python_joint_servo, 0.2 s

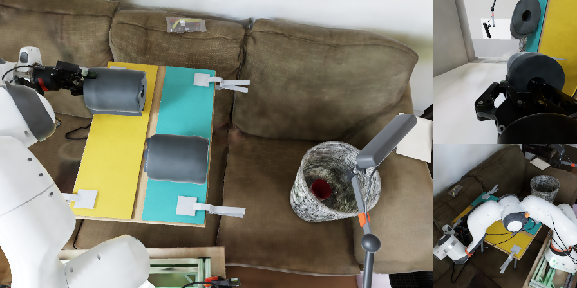R joints 32 54 6 -78 -67 60 50, 568 109 653, -3 -100 1, 0 -1 -100, 46. Camera 3 -204 1413, 43 -6 -90, -1 -100 6
arm.servo_j([0.558, 0.935, 0.104, -1.365, -1.166, 1.044, 0.868])
arm.gripper.move(0.046)

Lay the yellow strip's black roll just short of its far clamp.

arm.servo_j([0.552, 1.000, 0.099, -1.301, -1.175, 1.061, 0.866])
arm.gripper.move(0.007)
